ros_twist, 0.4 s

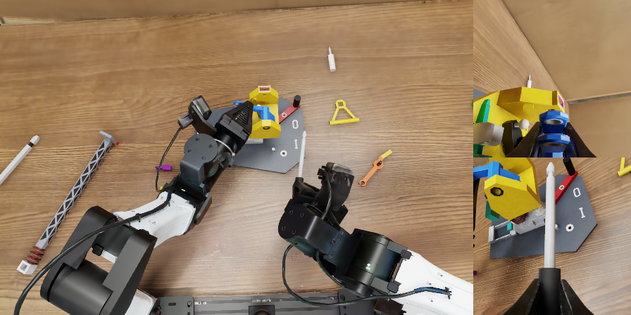R 222 -74 161, 76 16 -63, -17 -89 -43, 15. L 391 23 166, 85 -49 -17, -1 -34 94, 16. Camera 34 27 900, 33 2 -94, -4 -100 -4

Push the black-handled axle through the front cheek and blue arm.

right_twist: {linear: {x: -0.028, y: 0.083, z: 0.003}, angular: {x: 0.10, y: 0.00, z: 0.25}}
right_gripper: {position: 0.000}
left_twist: {linear: {x: 0.000, y: -0.001, z: 0.001}, angular: {x: 0.00, y: 0.00, z: 0.00}}
left_gripper: {position: 0.000}
